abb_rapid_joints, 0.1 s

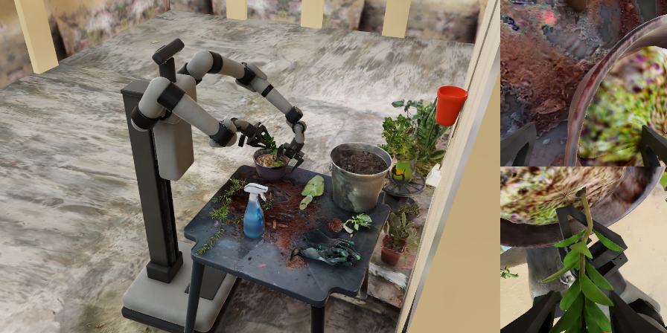R joints -52 -17 -112 -90 -85 45 -78, 308 265 193, 75 26 -61, -7 94 32, 42. L joints -44 52 -60 -71 5 -2 -78, 384 276 81, -38 -32 -87, -93 12 36, 81. Camera 807 -1468 1299, -26 78 -56, 95 32 0
T_ROB_R: MoveAbsJ [-52.3,-17.4,-111.6,-89.8,-85.5,45.4,-78.1], vmax, fine, tool0;
T_ROB_R: g_MoveTo 42.1;
T_ROB_L: MoveAbsJ [-43.6,51.9,-60.3,-70.6,4.9,-2.2,-77.9], vmax, fine, tool0;
T_ROB_L: g_MoveTo 80.9;

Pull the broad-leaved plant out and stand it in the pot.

T_ROB_R: MoveAbsJ [-51.9,-17.6,-111.4,-88.5,-85.3,44.7,-76.9], vmax, fine, tool0;
T_ROB_R: g_MoveTo 24.5;
T_ROB_L: MoveAbsJ [-43.2,51.7,-61.1,-70.5,3.9,-1.3,-77.2], vmax, fine, tool0;
T_ROB_L: g_MoveTo 80.1;
